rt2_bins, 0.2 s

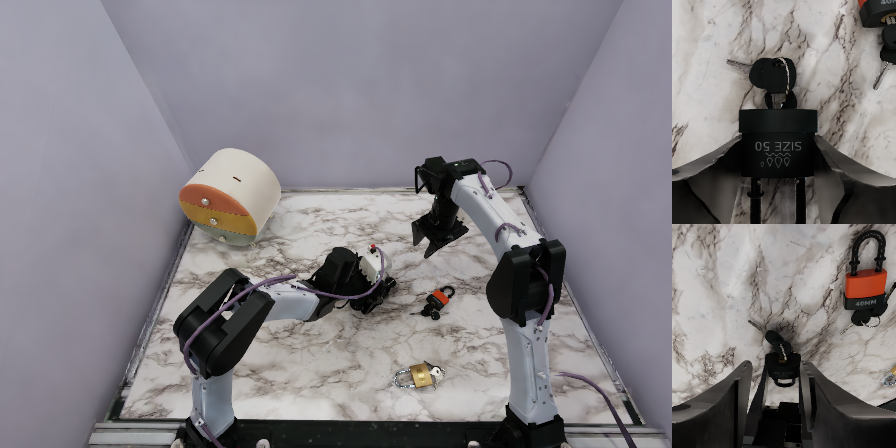R 418 -164 133, 8 -5 -100, -87 -50 -4, 41. L 346 -34 37, 43 -74 -52, -85 -52 3, 54. Camera -106 35 824, 66 3 -75, 1 -100 -3

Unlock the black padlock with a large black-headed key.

0 130 124 127 128 128 128 144 127 129 126 129 128 128 221
